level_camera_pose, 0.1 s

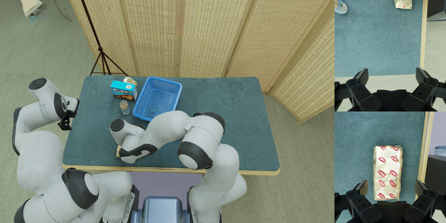R -226 1154 385, 0 100 0, 2 0 -100, 85. L -500 946 465, 0 100 0, -5 0 -100, 85. Camera 1264, 0 88 48, 100 0 0
R443788346500600500502500400085 L375736366500600500495500400085

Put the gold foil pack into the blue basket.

R443790346500600500502500400085 L375737366
